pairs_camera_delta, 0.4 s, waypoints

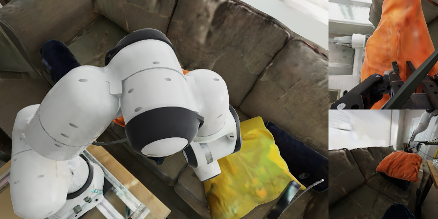R 28 -49 920, -37 -80 48, 15 46 88, 18. Camera 1316, 0 -45 -89

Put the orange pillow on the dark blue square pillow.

position x=+89 y=+80 z=-13 rotation rx=+10.1 ry=+3.4 rz=+5.4 grip=-18
